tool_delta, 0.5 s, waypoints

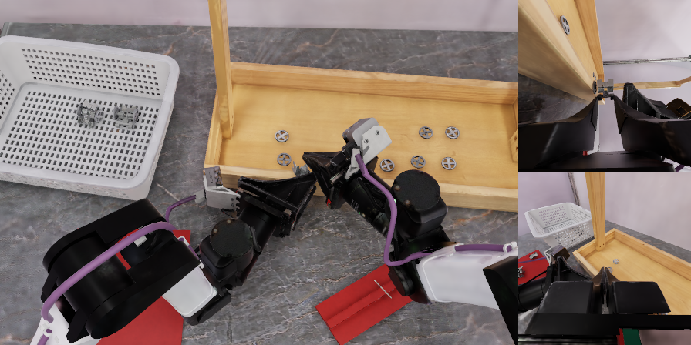R 77 714 410, -65 4 76, 76 1 65, 0. L 72 765 389, 48 4 88, 3 -100 3, 31. Camera 841, 0 88 47, 100 0 0

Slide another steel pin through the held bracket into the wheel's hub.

R496500501501499500499 L499503501499500500469
